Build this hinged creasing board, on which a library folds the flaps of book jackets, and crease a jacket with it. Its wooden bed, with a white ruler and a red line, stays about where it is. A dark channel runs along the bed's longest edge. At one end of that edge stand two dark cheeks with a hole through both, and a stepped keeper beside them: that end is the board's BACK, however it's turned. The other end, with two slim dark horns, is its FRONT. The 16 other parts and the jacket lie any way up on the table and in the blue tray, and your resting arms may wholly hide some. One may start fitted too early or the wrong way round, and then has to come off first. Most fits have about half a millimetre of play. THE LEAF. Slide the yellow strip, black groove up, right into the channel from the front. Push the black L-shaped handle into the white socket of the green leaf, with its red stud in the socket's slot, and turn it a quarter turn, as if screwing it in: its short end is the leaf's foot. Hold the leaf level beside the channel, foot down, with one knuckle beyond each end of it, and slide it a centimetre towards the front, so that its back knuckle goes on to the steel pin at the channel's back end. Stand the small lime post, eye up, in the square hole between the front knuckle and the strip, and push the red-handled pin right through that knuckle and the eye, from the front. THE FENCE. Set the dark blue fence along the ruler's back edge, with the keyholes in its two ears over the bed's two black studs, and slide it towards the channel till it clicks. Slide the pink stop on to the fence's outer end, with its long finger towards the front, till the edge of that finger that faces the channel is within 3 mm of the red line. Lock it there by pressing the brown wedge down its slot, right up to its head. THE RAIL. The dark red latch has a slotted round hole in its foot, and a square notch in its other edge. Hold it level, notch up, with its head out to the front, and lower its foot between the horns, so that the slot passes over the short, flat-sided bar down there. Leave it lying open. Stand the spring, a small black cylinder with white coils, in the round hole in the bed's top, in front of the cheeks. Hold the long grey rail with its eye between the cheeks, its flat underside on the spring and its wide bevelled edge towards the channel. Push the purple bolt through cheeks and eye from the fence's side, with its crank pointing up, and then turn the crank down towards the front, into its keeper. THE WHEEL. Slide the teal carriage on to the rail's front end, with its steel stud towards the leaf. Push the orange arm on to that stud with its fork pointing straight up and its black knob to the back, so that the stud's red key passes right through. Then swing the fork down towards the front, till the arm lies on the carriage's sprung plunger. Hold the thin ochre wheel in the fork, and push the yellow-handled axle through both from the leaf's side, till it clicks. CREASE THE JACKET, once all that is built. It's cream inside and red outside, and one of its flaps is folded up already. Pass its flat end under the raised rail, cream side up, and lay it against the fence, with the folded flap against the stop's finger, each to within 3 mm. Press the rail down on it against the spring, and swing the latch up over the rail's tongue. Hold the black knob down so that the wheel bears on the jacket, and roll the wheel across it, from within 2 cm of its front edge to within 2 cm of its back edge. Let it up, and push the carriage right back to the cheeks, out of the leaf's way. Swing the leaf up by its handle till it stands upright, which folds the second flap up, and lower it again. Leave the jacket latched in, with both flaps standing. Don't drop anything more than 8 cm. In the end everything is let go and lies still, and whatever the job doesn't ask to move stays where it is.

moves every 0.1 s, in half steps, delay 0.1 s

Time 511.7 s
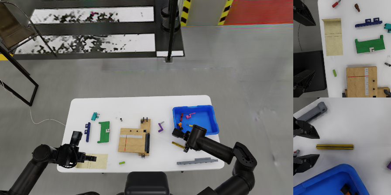C561 R565824332500600500544500590042e606719281 L406775302508599511599493491104e363707234

R502520499
R500518500
R500518500
R501516502
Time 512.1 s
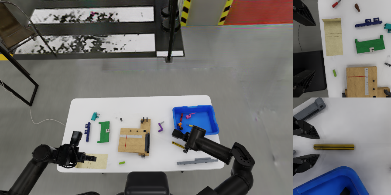C561 R565828332500600500544500590042e606721282 L406775302508599511599493491104e363707234

R500516500
R500516500
R500514500
R500508500
